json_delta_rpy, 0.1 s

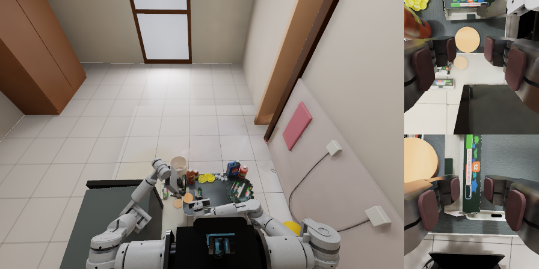R 463 29 48, 42 -8 -90, 7 -99 12, 50. L 491 180 197, 1 -28 -96, -100 -3 -1, 57. Camera -86 66 1549, 65 -3 -76, -3 -100 2

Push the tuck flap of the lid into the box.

{"right": {"position": {"x": 0.3, "y": 0.5, "z": -1.4}, "grip": 0.50}}
